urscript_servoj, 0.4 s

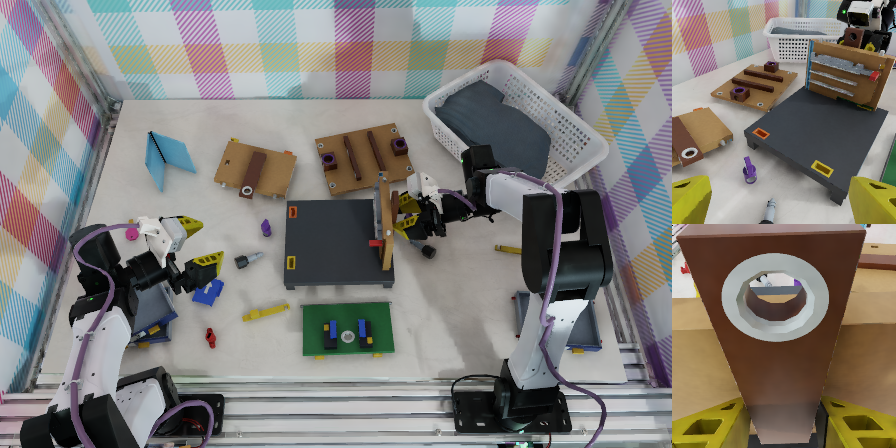R joints 5 111 67 -33 -69 -76, 347 -119 109, 0 93 -36, 100 0 0, 31. L joints 17 55 23 -1 68 31, 259 224 188, 58 -78 -21, -80 -60 1, 69. Camera -159 -6 967, 50 1 -87, -1 -100 -1
servoj([0.0867, 1.9446, 1.1655, -0.5775, -1.1988, -1.3300]) # right
rq_move(169) # right
servoj([0.3039, 0.9529, 0.3995, -0.0232, 1.1790, 0.5412]) # left
rq_move(65) # left

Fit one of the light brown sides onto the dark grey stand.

servoj([0.0858, 1.9361, 1.1537, -0.5596, -1.1923, -1.3162]) # right
rq_move(109) # right
rq_move(64) # left
